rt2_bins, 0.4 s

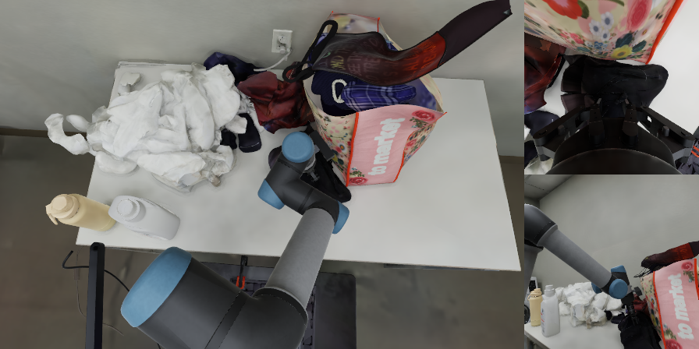R 569 -115 110, 17 -19 -97, -74 -67 0, 38. Camera 236 -24 1046, 29 5 -96, 18 -98 0

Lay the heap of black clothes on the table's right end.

0 100 132 168 128 128 128 255
